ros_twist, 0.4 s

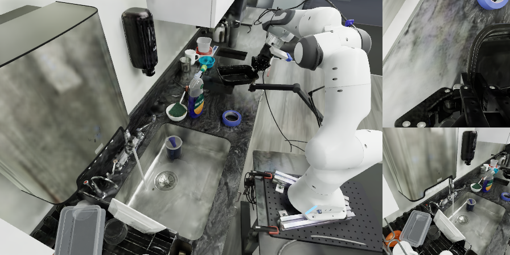R 212 -654 168, 39 24 -89, 83 33 45, 13. Camera 422 471 867, 9 -68 -73, -99 -14 0

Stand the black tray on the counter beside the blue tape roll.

twist: {linear: {x: -0.065, y: 0.011, z: -0.102}, angular: {x: -0.01, y: 0.05, z: 0.00}}
gripper: {position: 0.000}
